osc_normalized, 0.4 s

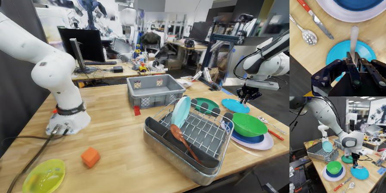R 594 -246 87, -6 0 -100, 66 75 -4, 14. Camera 177 574 527, 80 -25 -55, -28 -96 3

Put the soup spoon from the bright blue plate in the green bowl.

[-0.266, 0.210, 0.175, 0.069, 0.198, 0.358, 1.00]
